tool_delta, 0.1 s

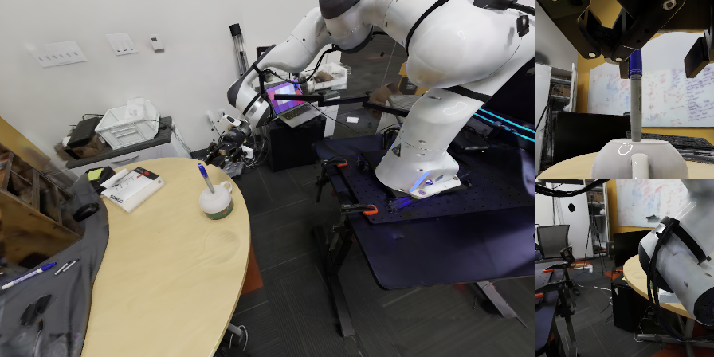R -233 394 492, -40 10 -91, -92 -2 40, 60. Camera 558, -7 70 71, 100 10 0

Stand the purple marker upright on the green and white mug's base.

R510493479501497502501
